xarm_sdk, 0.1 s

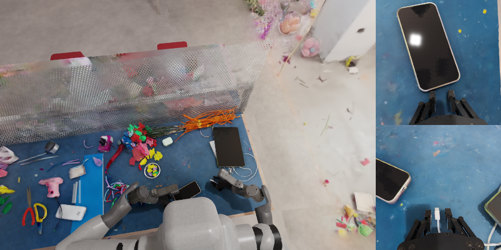R 290 -136 33, 45 63 -63, 81 -59 0, 24. L 210 105 18, -4 -52 -85, -97 -18 16, 23. Camera 45 7 1249, 44 -3 -90, -10 -99 -2
right.set_servo_cartesian([290.1, -136.5, 32.9, -180.0, -51.0, 54.2])
right.set_gripper_position(281)
left.set_servo_cartesian([210.3, 105.4, 17.6, 169.6, -29.8, -74.6])
left.set_gripper_position(268)

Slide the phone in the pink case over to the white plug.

right.set_servo_cartesian([290.2, -136.4, 33.0, -180.0, -51.0, 54.1])
right.set_gripper_position(278)
left.set_servo_cartesian([219.4, 90.4, 17.7, 172.3, -31.1, -76.0])
left.set_gripper_position(261)
